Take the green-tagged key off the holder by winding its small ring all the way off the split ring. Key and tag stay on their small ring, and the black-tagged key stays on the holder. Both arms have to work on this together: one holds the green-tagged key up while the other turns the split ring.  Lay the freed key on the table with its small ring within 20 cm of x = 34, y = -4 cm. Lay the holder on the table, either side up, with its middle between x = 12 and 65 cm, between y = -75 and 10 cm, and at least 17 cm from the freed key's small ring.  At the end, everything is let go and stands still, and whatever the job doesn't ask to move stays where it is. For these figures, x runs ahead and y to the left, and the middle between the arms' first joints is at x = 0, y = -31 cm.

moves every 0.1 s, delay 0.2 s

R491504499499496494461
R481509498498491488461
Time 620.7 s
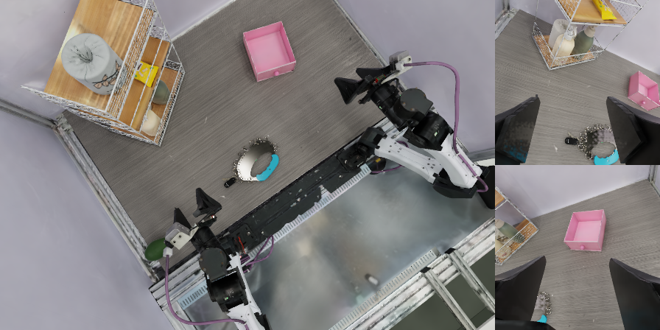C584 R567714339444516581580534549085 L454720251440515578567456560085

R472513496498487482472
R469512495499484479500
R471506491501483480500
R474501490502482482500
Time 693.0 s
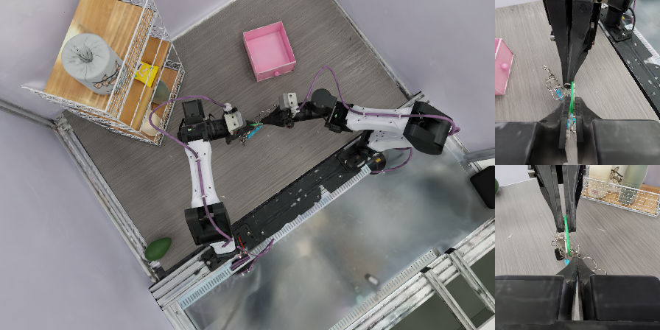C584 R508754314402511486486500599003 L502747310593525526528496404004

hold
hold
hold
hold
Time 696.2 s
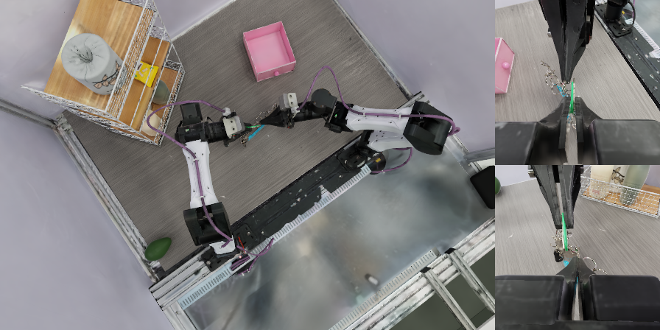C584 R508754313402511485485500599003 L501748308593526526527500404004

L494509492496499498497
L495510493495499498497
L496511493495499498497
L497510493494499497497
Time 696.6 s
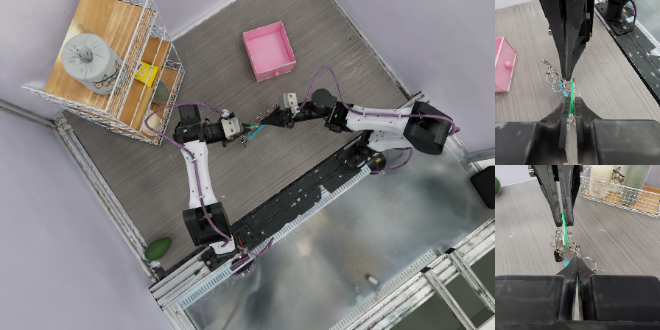C584 R508754313402511485485500599003 L499748308593526527527502404004

L497510493494499497497
L497510492494499497497
L497510492494499497497
L500500500500500500497
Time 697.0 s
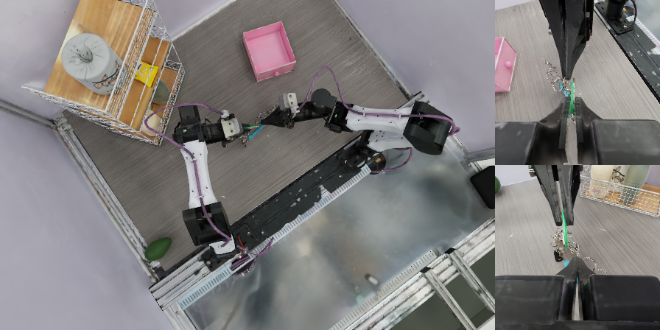C584 R508754313402511485485501599003 L499748308593526527527503404004

L500500500
R499498501
hold
hold
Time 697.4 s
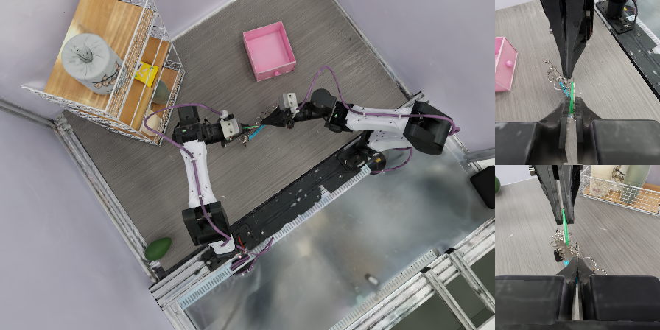C584 R508755313402512486486501599002 L499748308593526527527503404004

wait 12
R500499501500500502498 L500498504497499499497
L500497508494499497497
R500499500501500495498 L501497510494499497497
R500501499502499487498 L502498510496499498497
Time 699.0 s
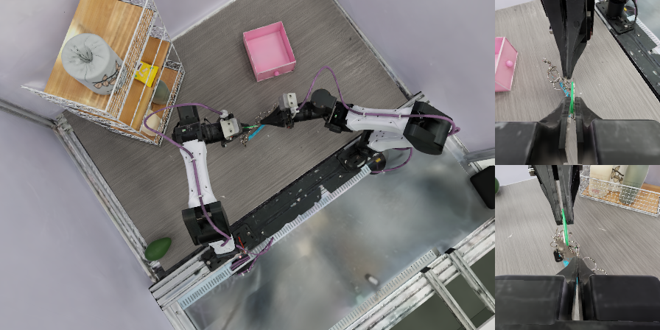C584 R508754314402511487487500599002 L499748309593526527527502404004

R501502496502498479498 L503498507
R502501496503497475498 L503496507
R504504495504498473498 L504497505
R506508495504498472498 L504500504
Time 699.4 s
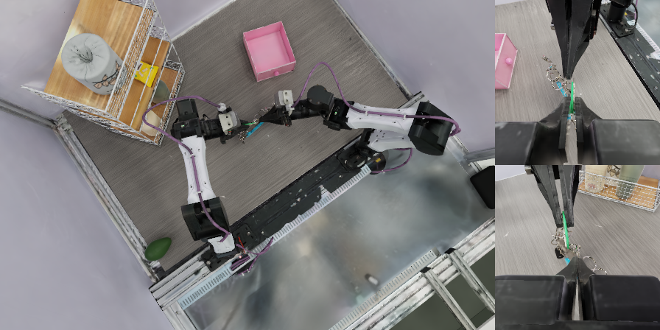C584 R506752315403520489489501599002 L498747311593525527529497404004

R507510493503497472498 L504502503
R507512493503496471498 L503503502
R507512493502496471498 L503504502
R507512493503496471498 L503504502
